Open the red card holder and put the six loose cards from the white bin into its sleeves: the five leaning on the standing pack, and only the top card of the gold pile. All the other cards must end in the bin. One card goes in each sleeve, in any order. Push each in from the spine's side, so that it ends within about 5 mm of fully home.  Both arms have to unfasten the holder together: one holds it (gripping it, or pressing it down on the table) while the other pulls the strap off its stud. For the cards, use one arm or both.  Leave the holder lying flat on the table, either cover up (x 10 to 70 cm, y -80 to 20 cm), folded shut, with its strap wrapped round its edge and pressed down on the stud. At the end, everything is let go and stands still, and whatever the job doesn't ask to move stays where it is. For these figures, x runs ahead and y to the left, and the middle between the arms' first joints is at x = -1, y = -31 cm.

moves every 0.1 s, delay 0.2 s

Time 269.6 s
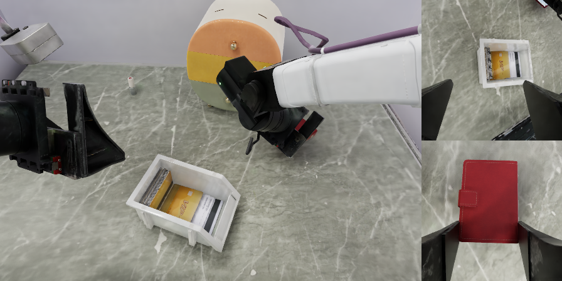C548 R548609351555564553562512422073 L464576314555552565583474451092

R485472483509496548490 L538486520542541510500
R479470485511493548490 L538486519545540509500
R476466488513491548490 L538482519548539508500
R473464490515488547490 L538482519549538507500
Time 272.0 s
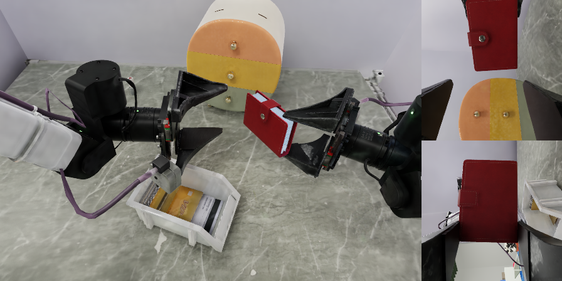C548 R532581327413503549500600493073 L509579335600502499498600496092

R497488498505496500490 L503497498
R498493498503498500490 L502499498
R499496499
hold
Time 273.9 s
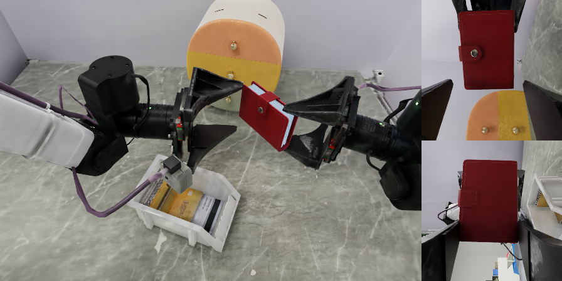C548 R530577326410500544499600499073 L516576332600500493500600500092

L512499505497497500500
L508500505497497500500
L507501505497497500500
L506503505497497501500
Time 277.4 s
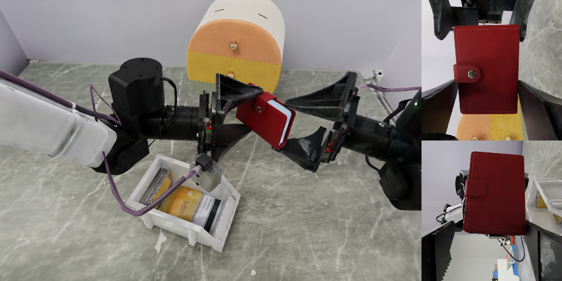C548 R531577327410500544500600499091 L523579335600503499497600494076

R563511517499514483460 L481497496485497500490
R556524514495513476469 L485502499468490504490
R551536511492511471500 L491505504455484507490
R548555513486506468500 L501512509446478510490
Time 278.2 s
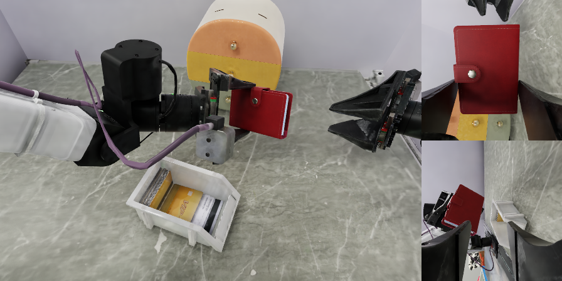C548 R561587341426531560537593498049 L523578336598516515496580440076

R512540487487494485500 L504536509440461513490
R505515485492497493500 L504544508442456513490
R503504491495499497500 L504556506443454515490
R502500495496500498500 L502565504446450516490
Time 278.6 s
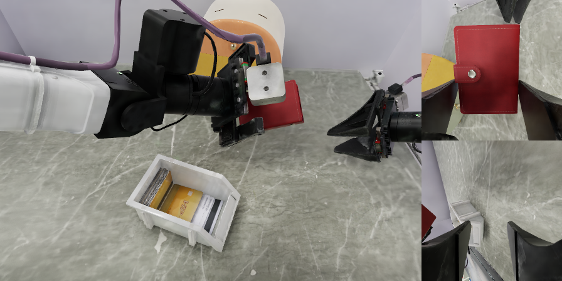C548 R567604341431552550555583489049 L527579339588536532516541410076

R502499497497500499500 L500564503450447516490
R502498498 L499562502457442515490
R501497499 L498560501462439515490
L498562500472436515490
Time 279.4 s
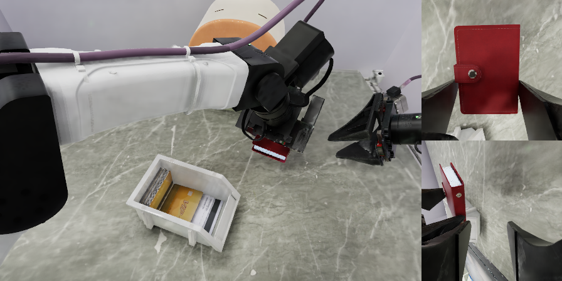C548 R567604340431555547556582487049 L539606342531579553590493457076

R501499502 L483538501498483509490
L488525504500490507490
L491518504501494505490
L492514503501496505490
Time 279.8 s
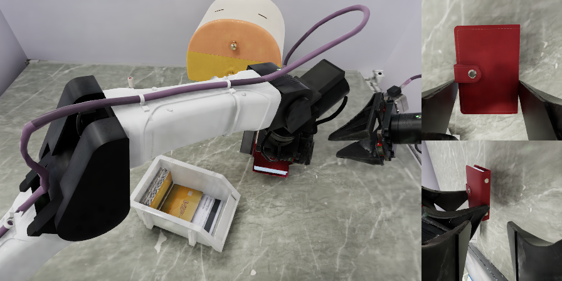C548 R568604340431555547556582487049 L537616341516583554597497476076

L492513502501497505490
L492513502501498506490
L492513503500498506490
L492513502500499505490
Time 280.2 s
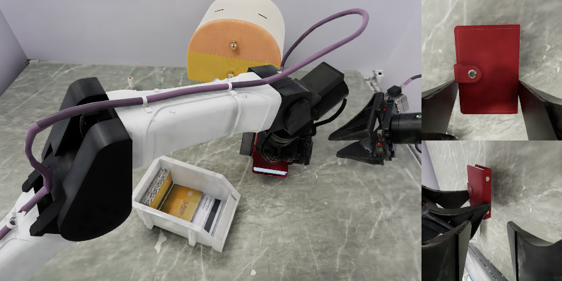C548 R568604340431555547556582487049 L536616341515583554597497478076

L494511501500499504490
L496505499
L497502499
L497502499
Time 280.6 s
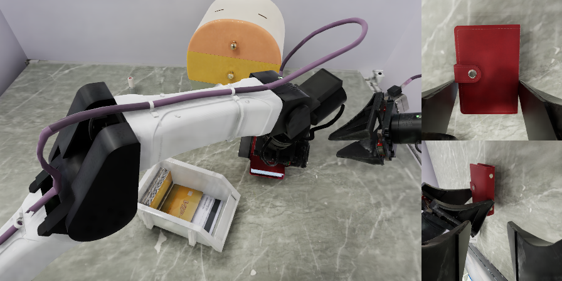C548 R568604340431555547556582487049 L535619342511583555598501479076

L498503498
L499501498
hold
L501498500
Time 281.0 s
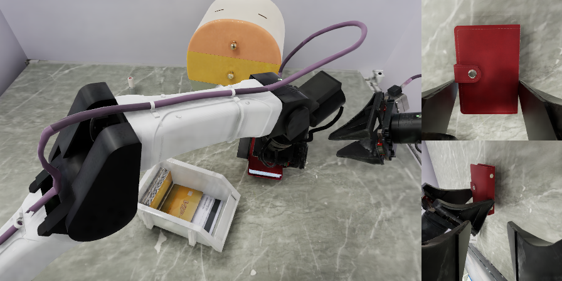C548 R568604340431555547556582487049 L534620342510583555598503479076

L501498500
L501498500
L501497500
L501497500
L501497500
L501500500
L502502501
L502504501
L504503502
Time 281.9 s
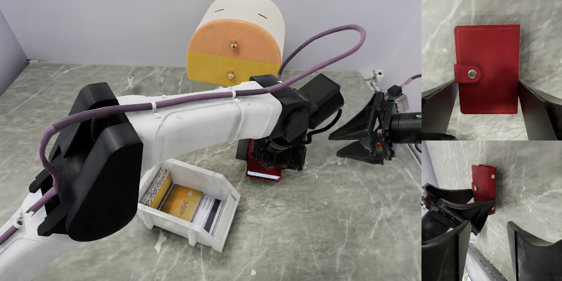C548 R568604340431555548556582487049 L533621341508584554598504479076

L504503502
L504502502
L504501501
L504499501
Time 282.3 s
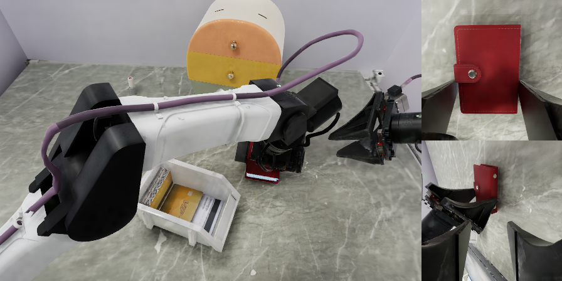C548 R568604340431555548556582487049 L533623341508583555598504479076

L504499501
L504499501
L504499500
L503499500
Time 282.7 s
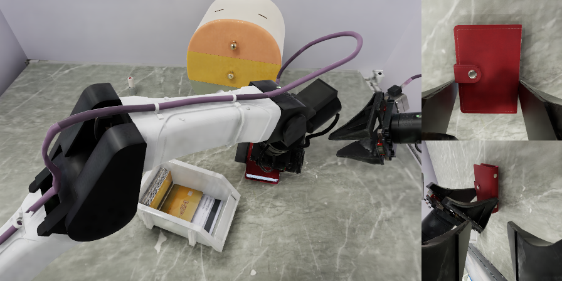C548 R568604340431555548556582487049 L534623342509583555598503479076

L502498500
L502498500
L502498499
L501498499
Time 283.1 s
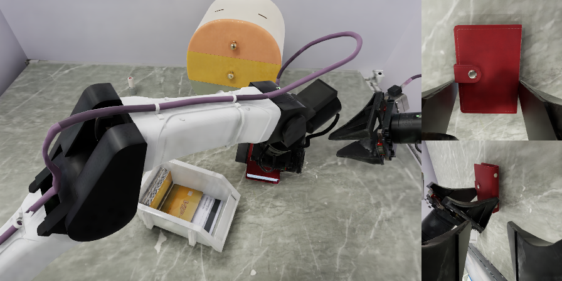C548 R568604340431555548556582487049 L534623342509583555598503479076

hold
hold
hold
L500499500500500500517
L500499500500500500517
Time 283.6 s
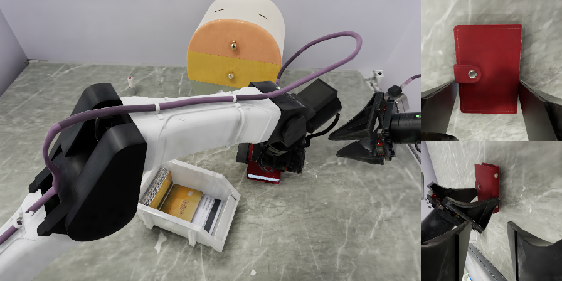C548 R568604340431555548556582487049 L534623342510583555598502479076

L500498500500500500515
hold
hold
hold
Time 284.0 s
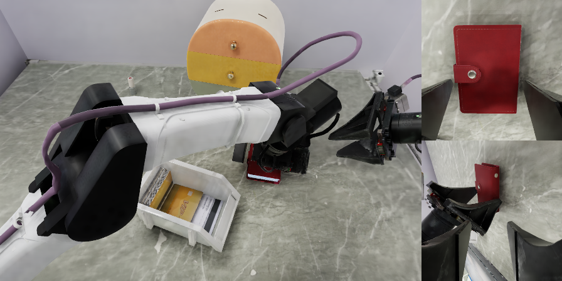C548 R568604340431555548556582487049 L534623342510583555598502479092

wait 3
L500492500
L499486500
L500479500
L500476500
L499476500
L496479499
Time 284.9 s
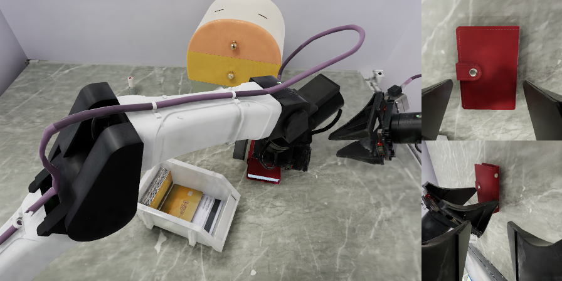C548 R568604340431555548556582487049 L535618342511582556598501479092

L494485500499513502500
L493489500499525502500
L492491502500538501500
L495484510502544497500
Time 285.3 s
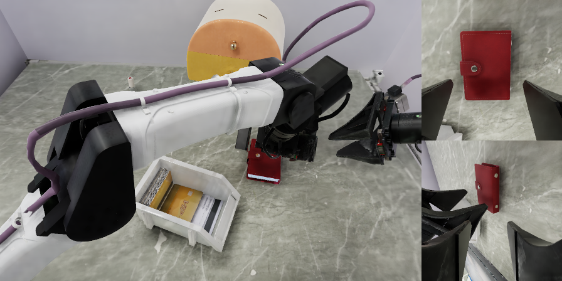C548 R568604340431555548556582487049 L534614340513584553596503472092

L501480517505548493500
L504481517505551492500
L505485513505553492500
L505488508504554493500
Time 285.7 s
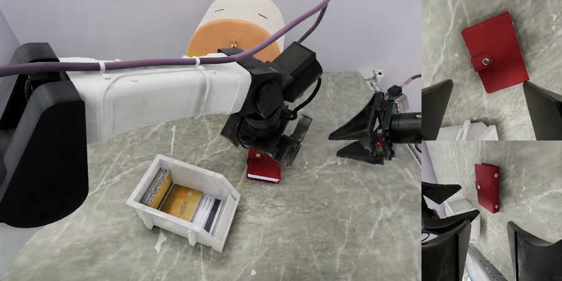C548 R568604340431555548556582487049 L529611343533584542579500438092

R489506502500500502488 L504491504504553494495
R478511504500500504488 L503492502504552494495
R468517505501500505478 L505495499503547494478
R461521505500499506486 L506499498502542495482
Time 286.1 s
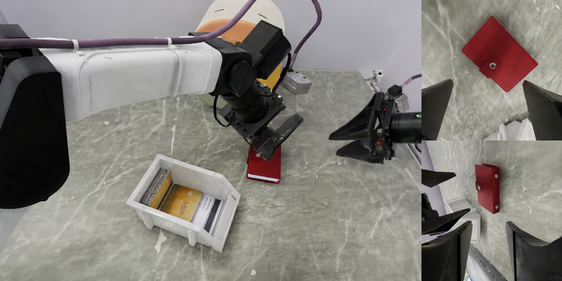C548 R567604341431554549555582487038 L528608346552582523544498410088

R460521507501499507478 L505512495500539497469
R463518511503501506487 L503527491498537500482
R464517512504501506478 L500536489496535501469
R463516512504501506487 L498535489495534501481
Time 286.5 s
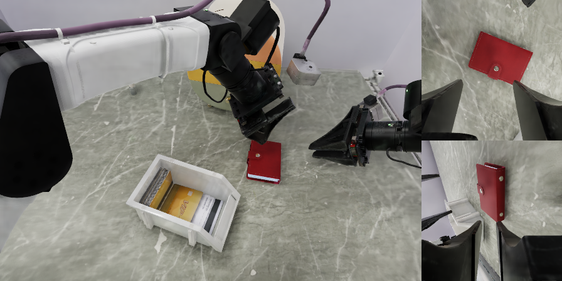C548 R556611341427550546550585486013 L531602347563577508509503400052

R474510512504501504493 L497527491495526501487
R486504509504502502500 L497521492495518500500
R496499507504503501500 L495519489494510501500
R499499504503502500500 L496518490494507501500
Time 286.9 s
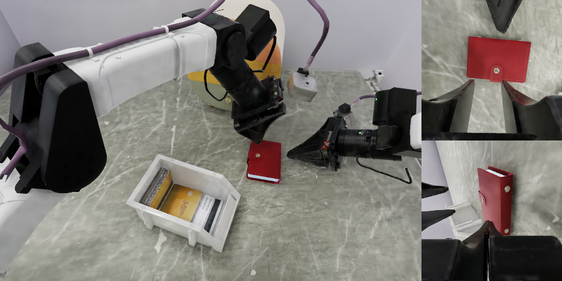C548 R547615344424546546546588487000 L531606347562578494485504401034

L498517493494504500500
R498502499 L498517494494504500500
R498502499 L499516495495502500500
R499502499 L499515497496501501500
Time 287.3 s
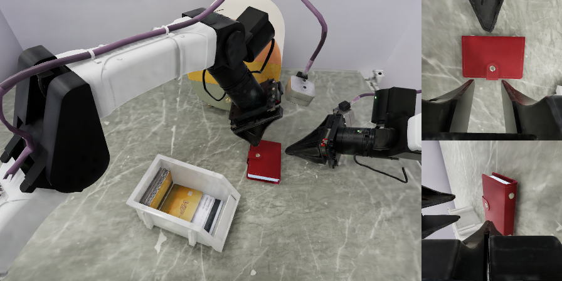C548 R547615345425544549545589489000 L531606345562578489481502402034

L499510499
L500505499
hold
hold
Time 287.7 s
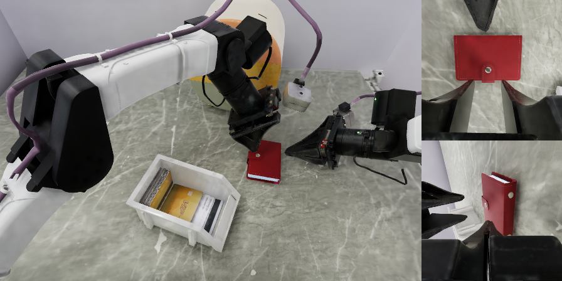C548 R547615345425544549544589489000 L530611344561578486479498402034

hold
hold
hold
hold
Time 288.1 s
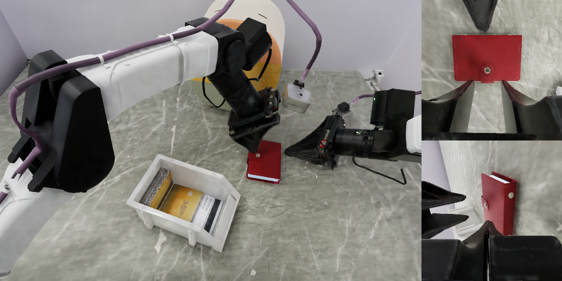C548 R546615345425544549545589489000 L530611344561578486479498402034

hold
R492503500500500499504 L501502501
R485506501 L503506501
R486506501 L503506501
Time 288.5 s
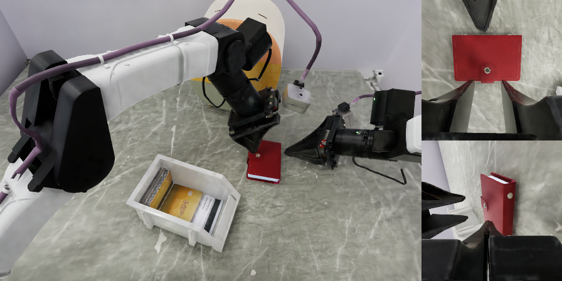C548 R546615345425545549545588489000 L530611344561578486479498402034

R486506503 L504508501500500500500
R489507506 L505510501
R489509505 L506511501500501500500
R491508504 L506510501
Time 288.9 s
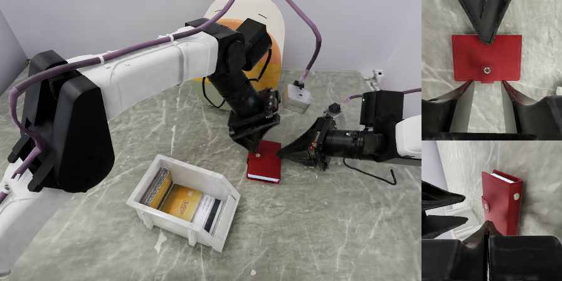C548 R541616345425545548547588490000 L530611344561578485479498402034

R495508504 L507509501
R498508505 L509507501
R499510504 L509504502501501499500
R498511502 L511506502
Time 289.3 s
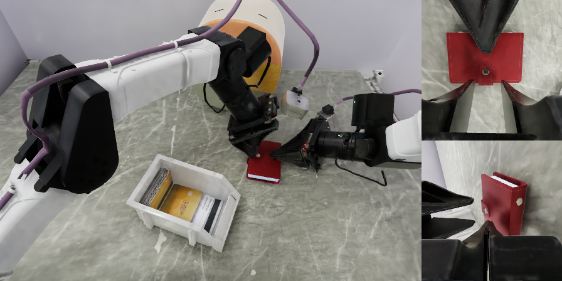C548 R539618345425545549547588490000 L530615344559579484480496402034

R498511501 L510508501
R499510502 L508508498
R499508502 L506504497
R500507501 L506503498
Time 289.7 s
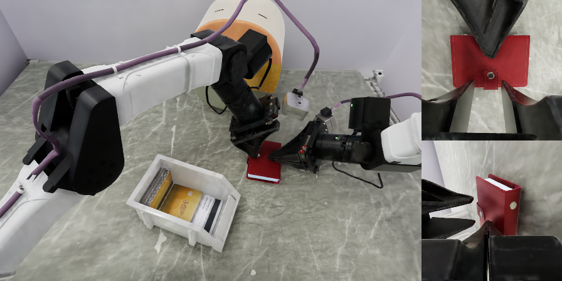C548 R538620345425545549546588489000 L531617345560579485480496402034

R500507501 L506502498
R500507500 L506502498
R500507500 L506502498
R500507500 L506502498
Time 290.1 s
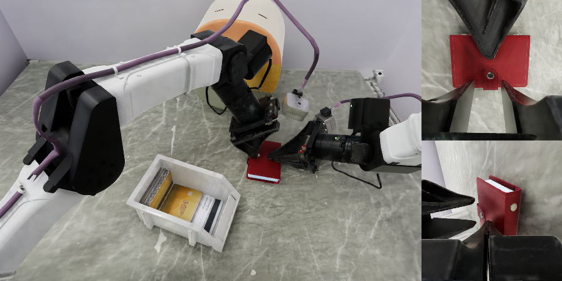C548 R538620346425544549546588490000 L531617345560579485480496402034

R500507500 L505502498
R501506500 L505501499
R501506499 L505498500
R501505499 L503497501
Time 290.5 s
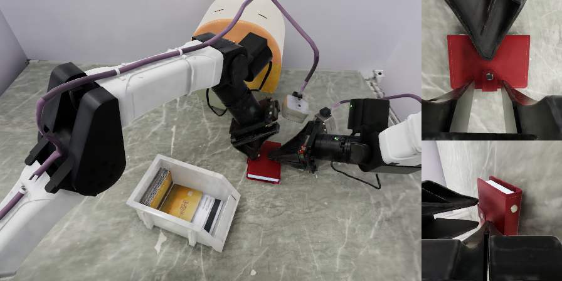C548 R538620346424543549545589491000 L532618345560579484479496402034

R501505499 L502498502
R501505499 L500498502
R501505499
R501505499
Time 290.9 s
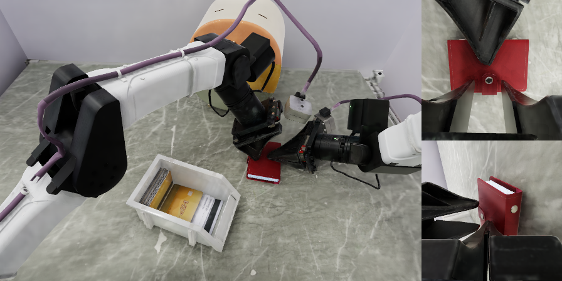C548 R538620346424543549545589491000 L533617345560578484479497402034

R501505499
R501505499
R501505499
R501505499 L499503500
R501505499 L498505499499500501500
R501505499 L498508499
R501505499 L498510498498501502500
R501505499 L497513498498501502500
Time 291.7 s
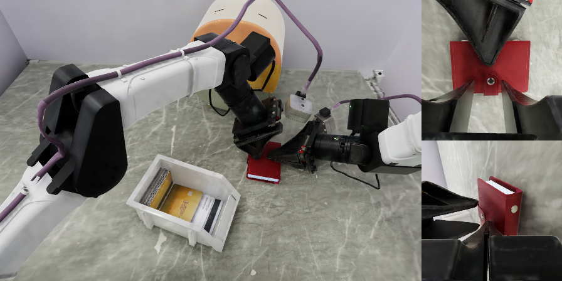C548 R538620346424543549545589491000 L533617345561578485479497402034

R501505499 L497514497497501503500
R501505499 L496513496497500503500
R501505499 L496512496497500503500
R501505499 L496512495497500503500
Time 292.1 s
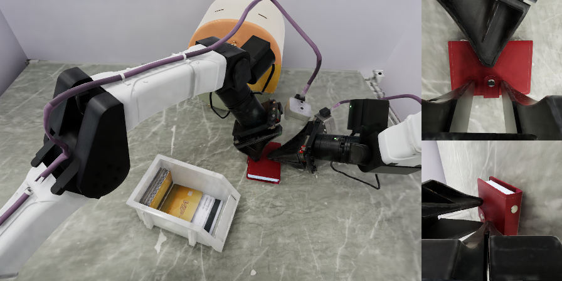C548 R538620346424543549545589491000 L533619345560578484479497402034

R501505499 L496512495497501503500
R501505499 L496512496497501503500
R501505499 L496511496497501503500
R501505499 L496511495497500503500
R501505499 L496511495498500502500
